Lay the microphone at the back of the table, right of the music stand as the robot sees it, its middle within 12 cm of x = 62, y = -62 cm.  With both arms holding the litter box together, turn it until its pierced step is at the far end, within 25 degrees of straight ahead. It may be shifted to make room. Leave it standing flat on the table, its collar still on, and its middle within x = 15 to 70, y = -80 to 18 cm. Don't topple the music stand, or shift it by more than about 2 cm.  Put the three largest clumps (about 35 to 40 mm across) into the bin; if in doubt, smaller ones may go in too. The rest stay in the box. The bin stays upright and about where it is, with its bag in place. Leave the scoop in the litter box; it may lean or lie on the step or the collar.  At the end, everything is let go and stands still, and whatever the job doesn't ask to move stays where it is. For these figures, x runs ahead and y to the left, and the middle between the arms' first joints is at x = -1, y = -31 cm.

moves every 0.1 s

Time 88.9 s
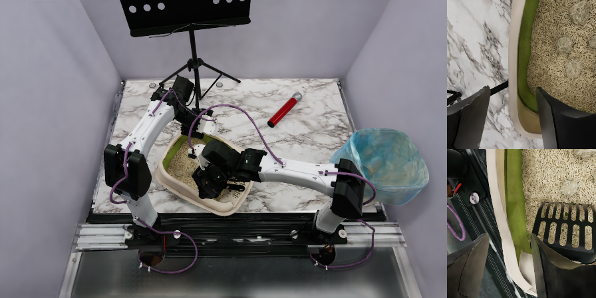C561 R479702321432573505543534584053 L479699379556582507464532412057

R482480504503500511500
R489488504502500507500
R494492503501500505500
R497495502
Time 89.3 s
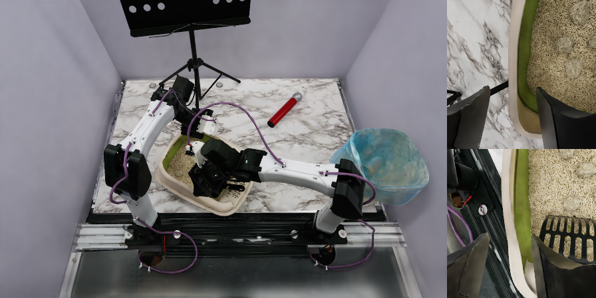C561 R476698322427568507541535584053 L479699379556582507464532412057

R500497501
hold
R502500499
R502500498
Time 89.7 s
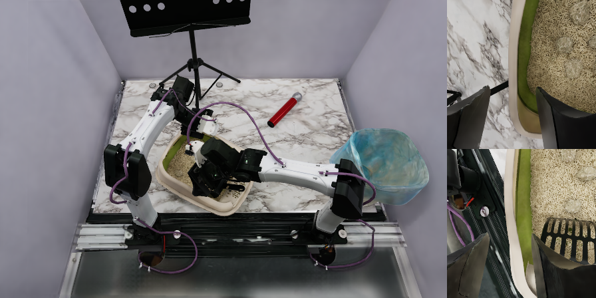C561 R475698322426567507540536584053 L479699379556582507464532412057

R502500499
R502500499
R502500500
R502500499
R502500499
R502501499
R502500500
R502501500
R502501500
R502502499
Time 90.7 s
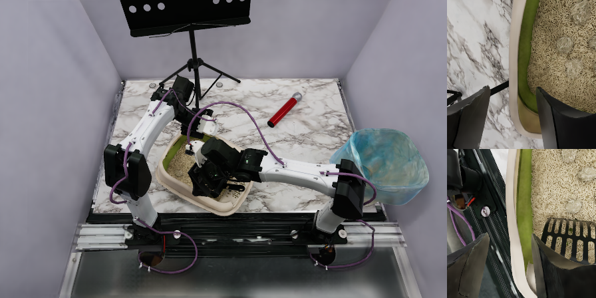C561 R475697322426567506540536584053 L480699379556582508464533412057

R502502499
R502502499
R502503499
R502503500
R501503500
R494511499 L501508503
R486520498 L502516505
R487519499 L502516505
R482525501 L502523504
R480528501 L501529501496500501500
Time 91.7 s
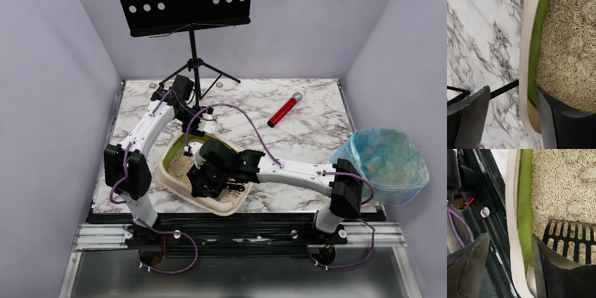C561 R474700321426567506539536585053 L481699382558581511465537414057

R478528501 L500534500495500502500
R481525501 L499533499494500502500
R483522502 L499530498495500502500
R484518503 L499527497495500501500
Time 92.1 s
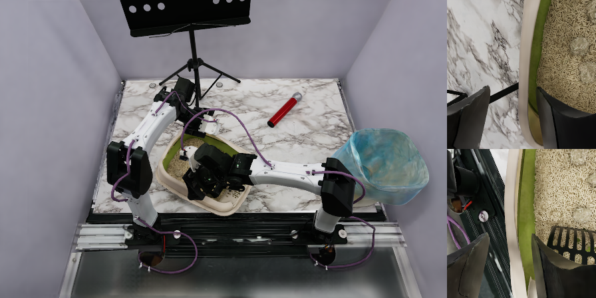C561 R470704321426568504539537585053 L481703384558581511465537414057

R485518503 L499526496495500501500
R486519502 L499526496495500502500
R486519502 L500526496495500502500
R486518503 L500527496494500502500
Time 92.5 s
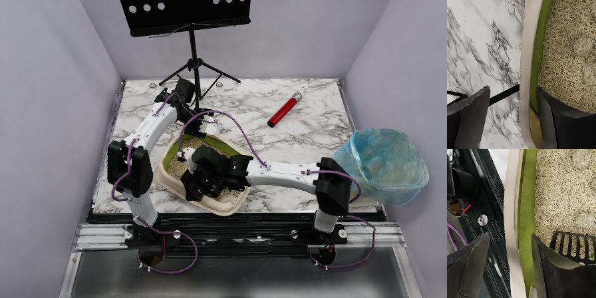C561 R468706320426567504539537585053 L481704385558581512465538414057

R487517503 L498526495494500502500
R489515503 L498524494494500502500
R490512503 L498522493494500502500
R491510503501502500495 L498521492494500502495
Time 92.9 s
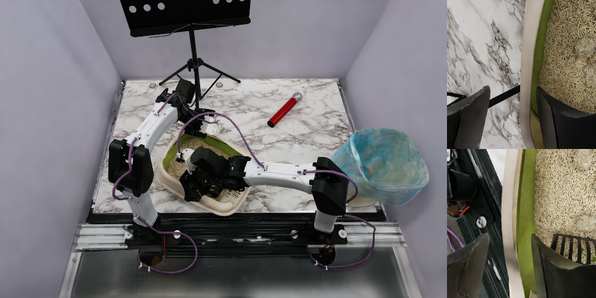C561 R467708321426568505539537585053 L482706385558581511465537414056

R492510503501502500495 L497521492494500502495
R492510502501502500492 L498519493495500502492
R492510502501502500492 L498512495497500501492
R493509502501501499492 L500503498499500500492
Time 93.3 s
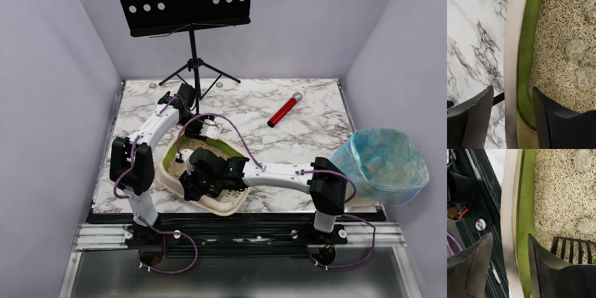C561 R466710321426568505539536584043 L481711383556582507464532412047

R496506502501501499492 L500498500500500500492
R498501502500501500492 L500497501501500500492
R498496502501501501492 L500497501501500500492
R498494501500500502492 L500497501501500500492
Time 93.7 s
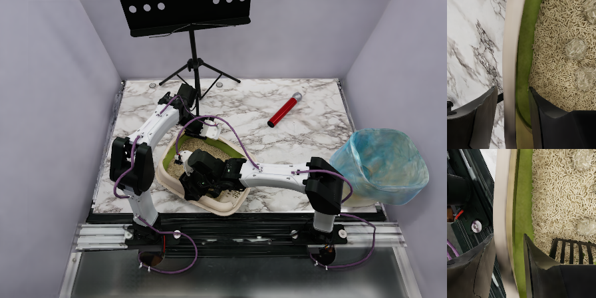C561 R465712321427569506541535584032 L481711383556582507464532412037

R498495501500500501492 L500497501501500500492
R499495500500499501492 L500497501501500500492
R499496500500500501492 L500497501501500500492
R499496500500500501492 L500497501501500500492
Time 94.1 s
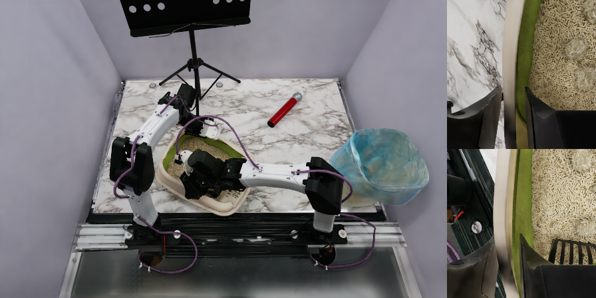C561 R465712321427568507541535584021 L481711383556582507464532412026

R499496500500500501492 L500497501501500500492
R499496501500500501492 L500497501501500500492
R500497501500500501493 L500497501501500500492
R500497502500500500494 L500497501501500500492
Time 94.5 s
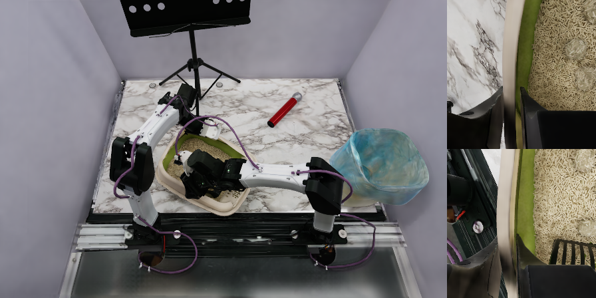C561 R465711321427568506540536584015 L481711383556582507464532412016

R500497501501500500495 L500498501501500500492
R500497501501500500495 L500498501501500500493
R500497501500500500506 L500498500500499500495
R500497501 L500498499500499500495
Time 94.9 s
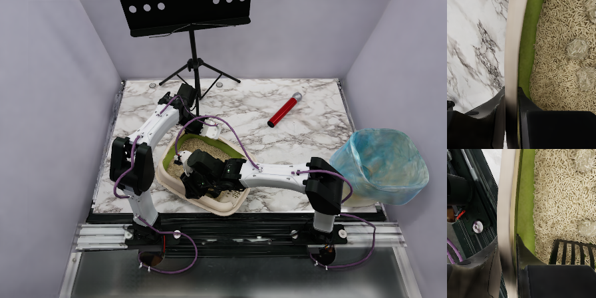C561 R465711321427568506540535585014 L481711383557582508464533413011

R500497500 L500498499500499500495
R500498500 L500498499500499500495
L500498499500499500506
hold
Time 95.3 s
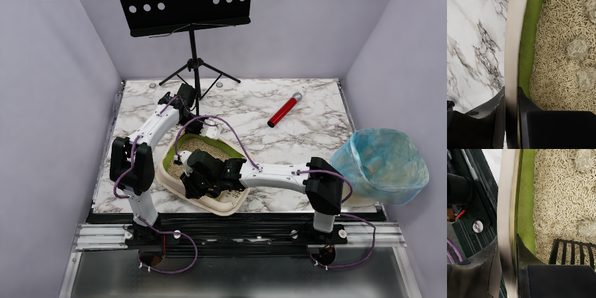C561 R465711321427568506540535585014 L481711383557582508464533413011

hold
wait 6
R500499500 L500499499
R502499499500499500500 L500500499500499500500
R504500499500498500500 L500500498500498499500
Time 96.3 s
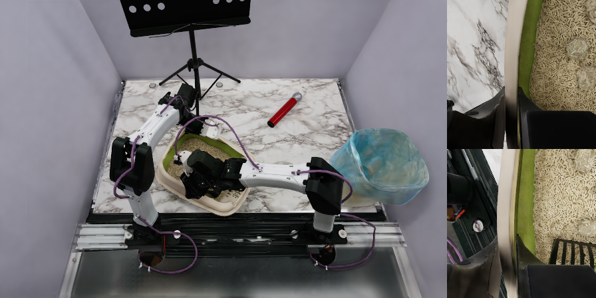C561 R465711320427569506540535585014 L481711383556582508465532412011

R507501497500496500500 L500502497500497499500
R511502496500495499500 L501503496500495499500
R515502495500493498500 L501503496499494499500
R519503494500492498500 L502504496499493499500
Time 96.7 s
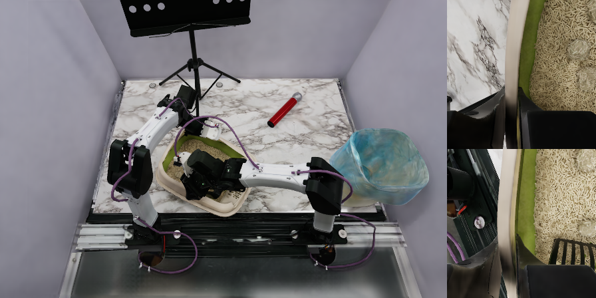C561 R466711319428569502537536586014 L480711382556582511468533411012

R525503492500490497500 L502504495498492499500
R529504491500488496500 L502505494498490499500
R532504490501487496500 L501505493498489499500
R533504490501486496500 L499505492498488499500
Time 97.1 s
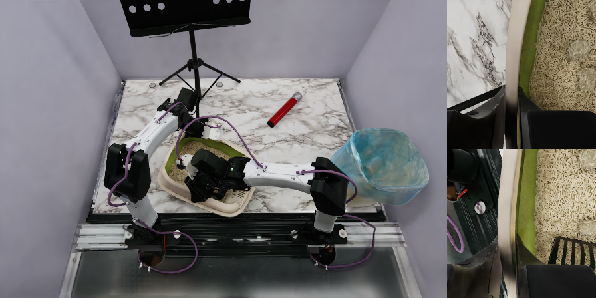C561 R471712316430571494530536588014 L480711381554582516476534409012

R534505490501485495500 L498505492497487499500
R535505491501484495500 L497505492497487499500
R535506492501484495500 L497505492497487499500
R536506492502483495500 L496505491497486499500
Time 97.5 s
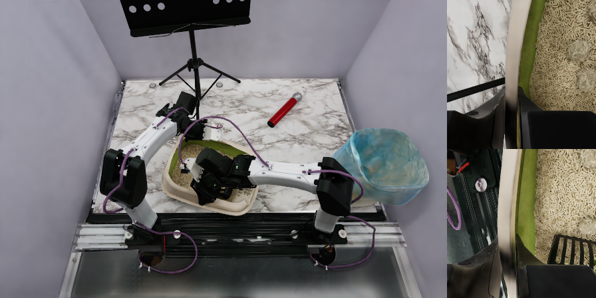C561 R477712313433573485519536591014 L479711378552582522487533407012

R537507492502483495500 L496506490497486499500
R538507493502482494500 L495506489497485499500
R538508494502482494500 L495506489497485499500
R538508495502482494500 L495506488497484499500
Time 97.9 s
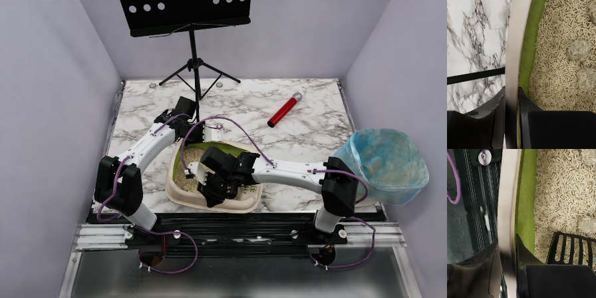C561 R485712311439575475506535593014 L477711376548583529500533406012

R539508496502481494500 L494506488497484498500
R539509497503481493500 L494506487497484498500
R540509499503480493500 L494506486496483498500
R540509500503480492500 L494507486496483498500
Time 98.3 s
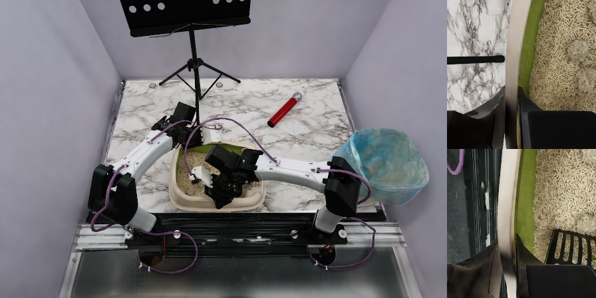C561 R492712309446577467491534594013 L474711372543583536515533407012

R541510502504480491500 L495507486497482498500
R541510503504479491500 L495507485497482498500
R541511504504479491500 L495507484497481498500
R540511505504478491500 L494507483497481498500
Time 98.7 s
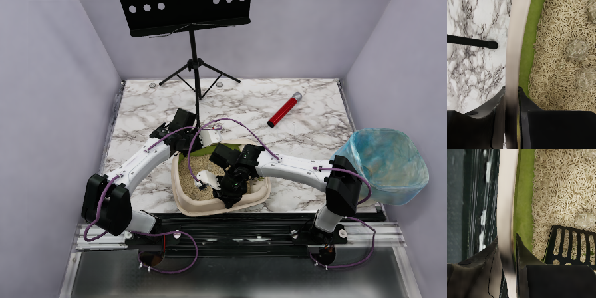C561 R500712309457581460476532592014 L471711367537583543531532411012

R539511507503478491500 L494507483497481498500
R538511508503478491500 L494507482497481498500
R537511510503477491500 L494507482497480498500
R538512511503477491500 L495507481497480498500
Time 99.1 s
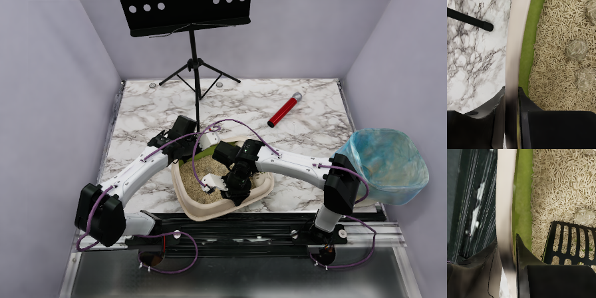C561 R508712311468584455460531586014 L468711362529582549547532418012

R537512513504476490500 L495507479497479498500
R537512514504476490500 L496507478498478499500
R536512516504475490500 L496507477498477499500
R536512518504474490500 L497507477498477499500
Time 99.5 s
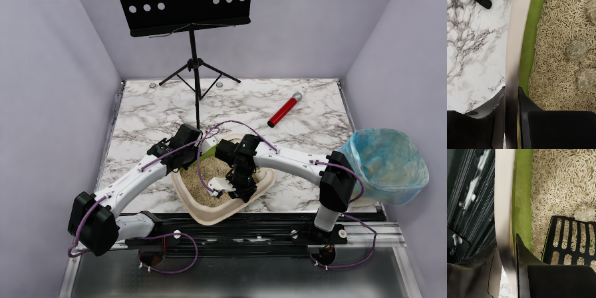C561 R516712313482586453444531577014 L466711356519582554562533429012

R534512521505474491500 L497507477498476498500
R533512524506474491500 L497507477498476498500
R532513526506473491500 L499507476498475498500
R531513528506473491500 L500507475498475498500
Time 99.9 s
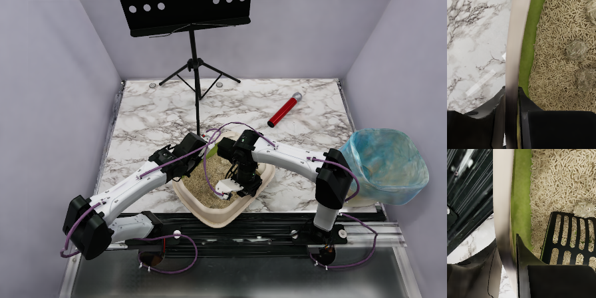C561 R522712318495589454429529564014 L465711348507582557576533444012

R529513531507473490500 L502506475499474498500
R528514533507472491500 L503506475499473498500
R525514535508472491500 L504506474498473498500
R523514536508473491500 L506506474498473498500
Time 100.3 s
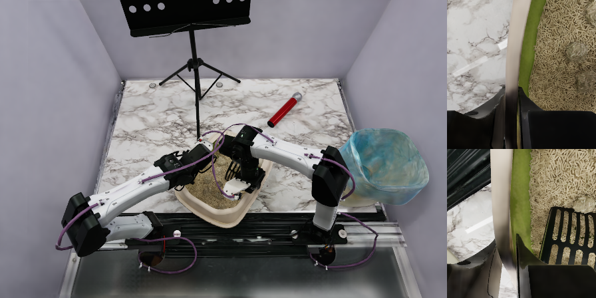C561 R527712325508591460416528547015 L464711341494581559587533463012

R519514529506480492500 L506506482497479499500
R517515528506481492500 L507506484497480499500
R515515527506483492500 L508505487497482499500
R514515524505486492500 L508506488497484500500
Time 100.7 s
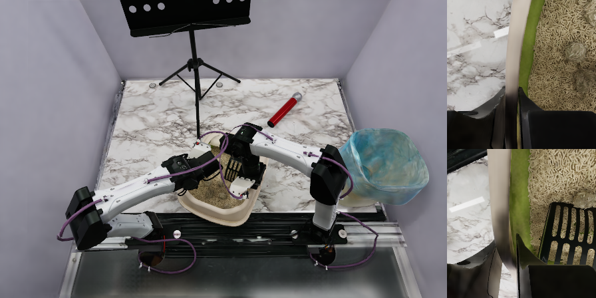C561 R530712331516593467410527533015 L465711336486581557592532478012

R513515523504487492500 L509505490498485500500
R512515521503489493500 L509505491498487500500
R511515520503490493500 L509505492498488500500
R511515517503493493500 L508505495498490500500
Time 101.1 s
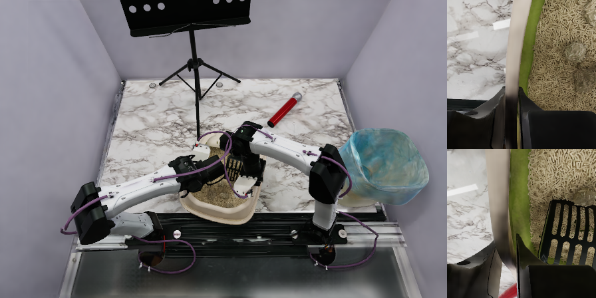C561 R531712335520594472407527524015 L465711333480581555594531487012

R510516517503493493500 L508505495498491500500
R510516517503493493500 L509505495498491500500
R510516515502494493500 L509505496498492501500
R510515514502495493500 L509505497498493501500
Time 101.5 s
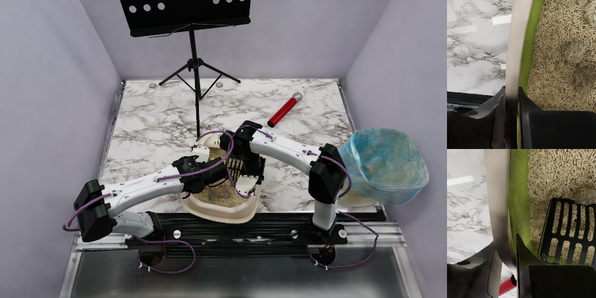C561 R531713337522594475406527519015 L466711331477582553595531493012

R510516513501497493500 L508505498499494501500
R509516511501498493500 L508505499499496501500
R509516510500499493500 L507505500499497501500
R509515508500500493500 L507505501498498501500
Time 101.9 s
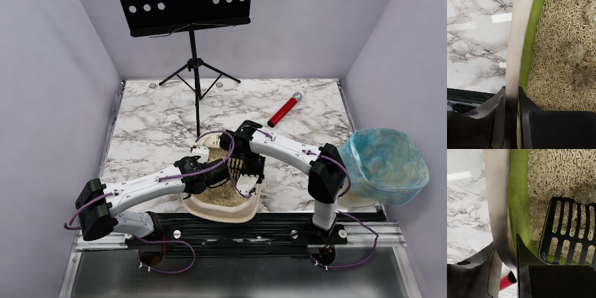C561 R531713338522595477405527517015 L466711330476582553595530496012

R510515508500500493500 L507505501
R510515507500500494500 L508505501498498502506
R510516507500501494500 L507505501
R509515506500501494500 L507505501
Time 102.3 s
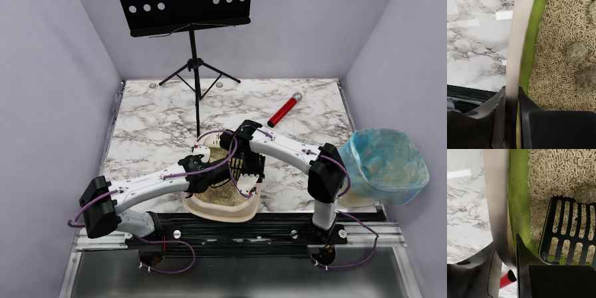C561 R531713339523595477405527516015 L466711330472581551594533498012

R508515505499501494500 L507505501
R508515504499501494500 L507505501
R508515504499501494500 L507505501
R508514504499501495514 L506504501500501498515
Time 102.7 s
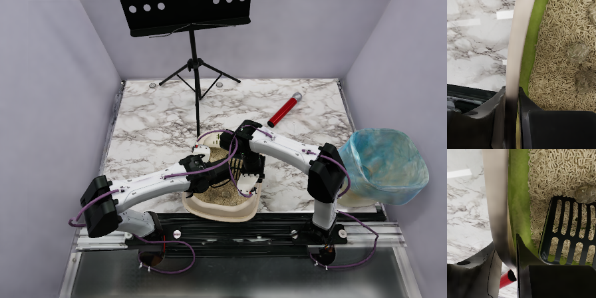C561 R531713339523595478405527516016 L466711330472581551594533499013

R508513504499501495514 L507502501500501498515
R508511502499501495531 L506501501500502498533
R509504491496499495521 L500498501500502501522
R507489487497501498515 L500485501500503502515
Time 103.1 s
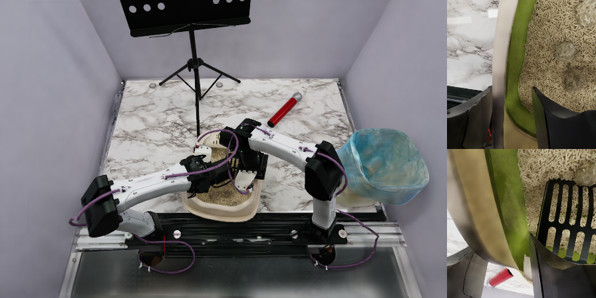C561 R530715345522596484406525521047 L470712330476583550596528500046

R508477485499503500500 L497471500500503504500
R506464485502508504500 L491453501502506503500
R504452486505512508500 L482444501504509502500
R504452483503516510500 L467451502507513500500
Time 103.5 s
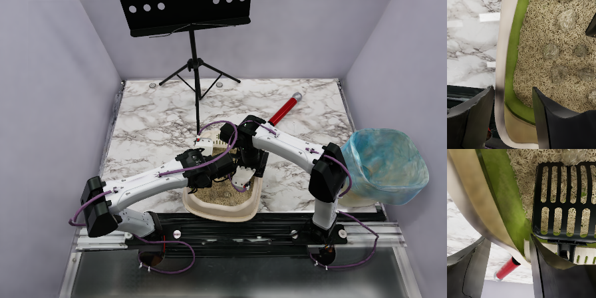C561 R528708347513599490406516532048 L473701331484583554598520499047

R504458480500519510500 L454458502509518499500
R505471476495521509500 L445470503510520499500
R505480474491523509500 L442482505511521501500
R504484474490523511500 L449491507511523502500
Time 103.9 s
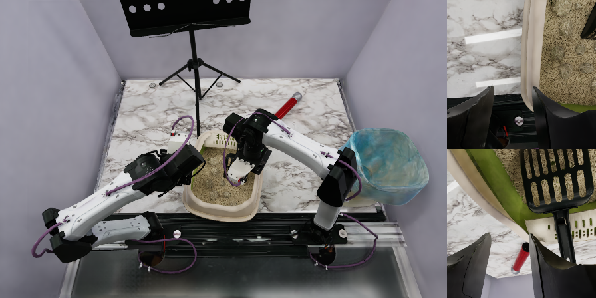C561 R527700347501600494414504551048 L460689332502577564599507489047

R501483475490524513500 L457493509511524501500
R498482475491524514500 L462492510512526500500
R495484475491524515500 L466492510513528499500
R494487475490523515500 L473492509513530499500
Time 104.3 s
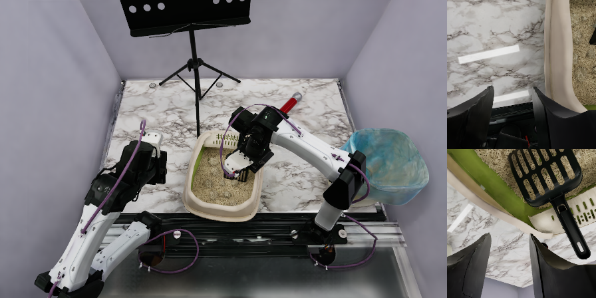C561 R526695346486599495429494570048 L444684334512568572599499484047

R494489476490523515500 L481492509513534498500
R496492475489523515500 L494494507512535499500
R495493476489523515500 L503495506512535499500
R494493476489523515500 L513497502509532500500
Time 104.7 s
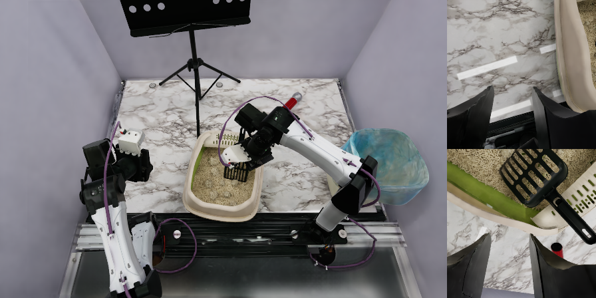C561 R524693345472596499450487586048 L435682337525561575596497471047

R492492477490523515500 L515498499507525501500
R492492478490523516500 L513498497506517503500
R492492479490523516500 L508497496505511503500
R491492480491522516500 L504498496503508503500
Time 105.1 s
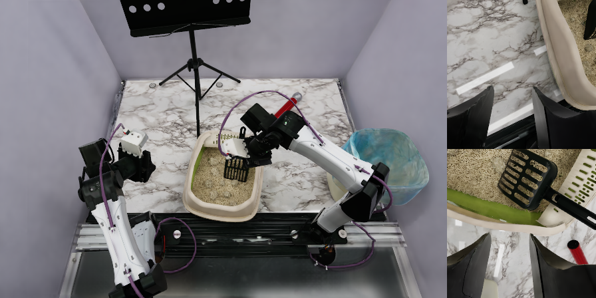C561 R522690343459591505475483595048 L438682337536558573591497458047

R490491481491522516500 L503500496503506503500
R490492481492522516500 L502500497502505503500
R489493481492522516500 L500500498502503503500
R489493481492522517500 L499500499
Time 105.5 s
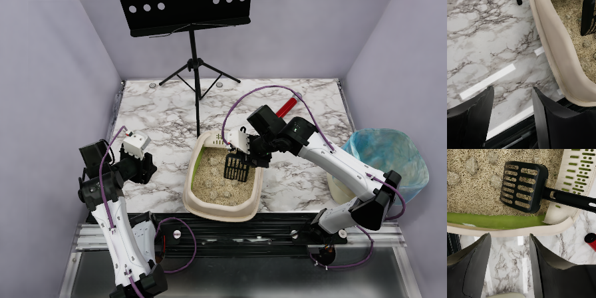C561 R521687342449585514503485599048 L440682336539558572588499453047

R489492483493522516500
R488492484494522516500
R488492485495521515500
R491495487496515511500
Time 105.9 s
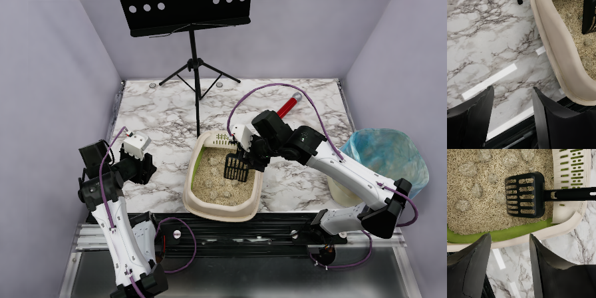C561 R518684341442578525528489595048 L439682336539558572588500452047

R492496488496514510500
R492496489496515510500
R493499488496512509500
R494498487497511509500
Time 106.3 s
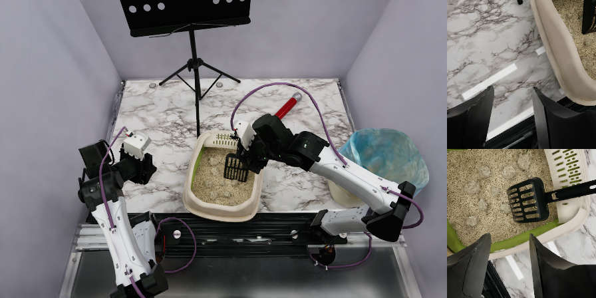C561 R516683340440573533544494590048 L439682336539558572588500452047

R495497489497511509500
R496498489498509507500
R496499489498507506500
R497501489498504504500
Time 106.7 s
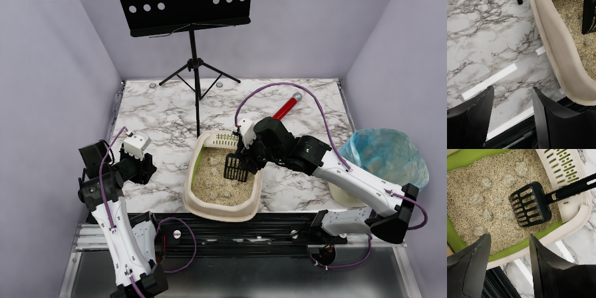C561 R515681340440569540554498584048 L439682336539558572588500452047

R499504489
R499504489
R500505489499496500500
R500505488500496500500
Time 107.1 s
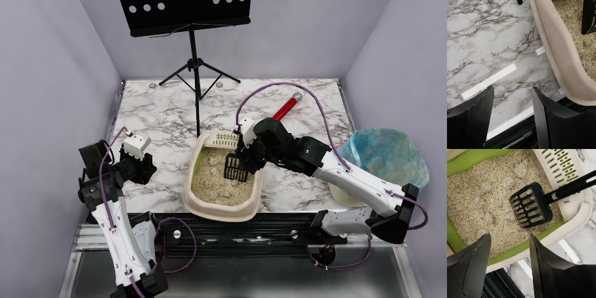C561 R514681340440568542557500582048 L439682336539558572588500453047

R500505488500495500500
R500504489500495500500
R499501494500497500500
R499500497
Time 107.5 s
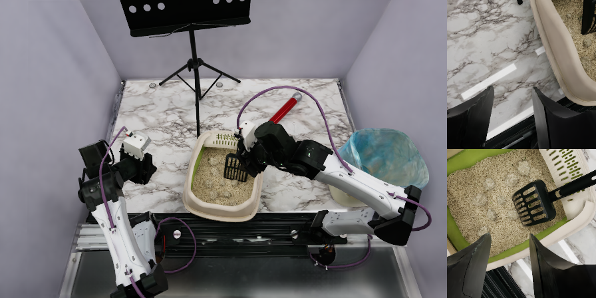C561 R515682338439568541556500583048 L439682336539558572588500453047

R499501498
R499501499
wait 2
R497505500499502499500
R494509501499506499500
R489517503499513498500
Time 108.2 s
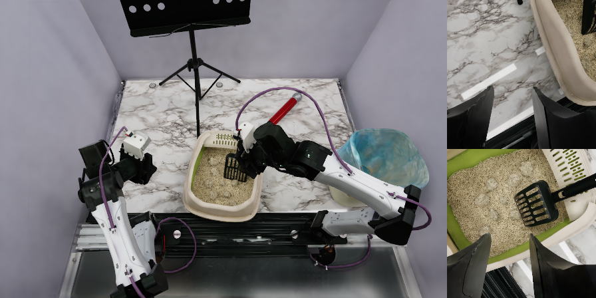C561 R513682336439568540555500583048 L439682336539558572588500453047

R485525507498520498500
R483531511498526498500
R482532514498530498500
R483530516499533499500
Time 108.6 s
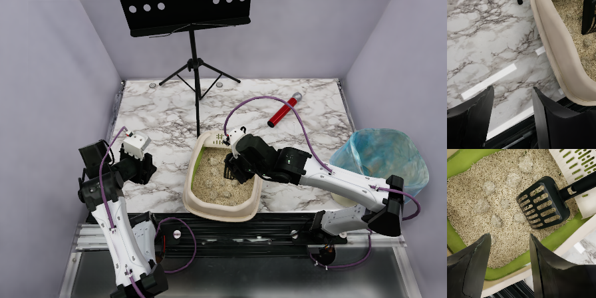C561 R508691336449572547568499574048 L439682336539558572588500453047

R483527516500534500500
R483525517500535501500
R483522517501536501500
R481518518502536502500
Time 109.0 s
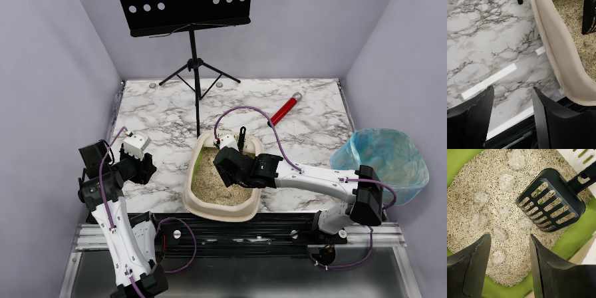C561 R501703338466575557584498554048 L439682336539558572588500453047

R481517517503536502500
R485519515503535501500
R489521514502535499500
R491524514502534498500
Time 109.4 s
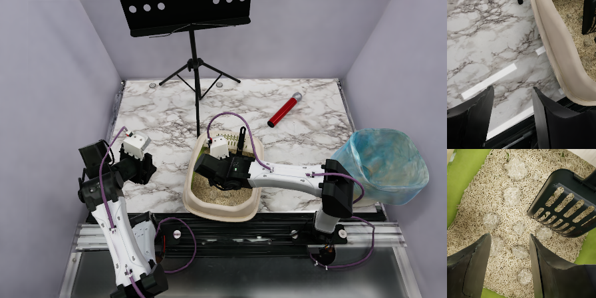C561 R493710341482575564596499529048 L439682336539558572588500453047

R492525514502534497500
R497526514502530496500
R502524514502525496500
R507520513503520495500
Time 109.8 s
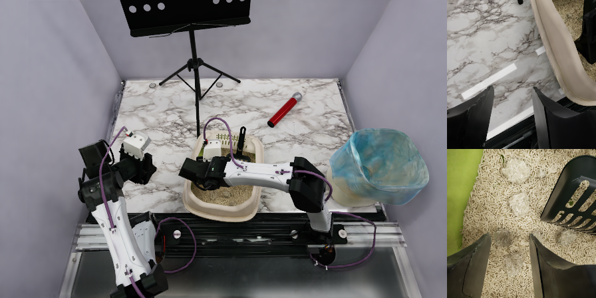C561 R488720343497577564600499506048 L439682336539558572588500453047

R509512512504515496500
R508508513504512496500
R510507513504509496500
R509506513504507496500
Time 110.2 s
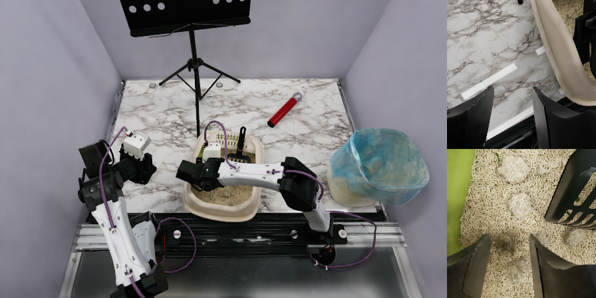C561 R487724344502577564600499499048 L439682336539558572588500453047

R510506513504506495500
R509507514504506495500
R509508516505506496500
R508508517505506496500
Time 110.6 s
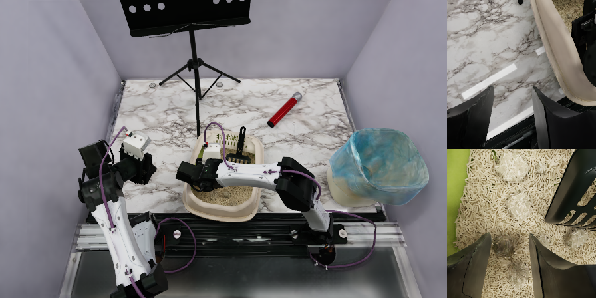C561 R487726344503577564600498498048 L439682336539558572588500453047

R508504517505506497500
R509503515505506496500
R510502513504505496500
R510501513504505496500
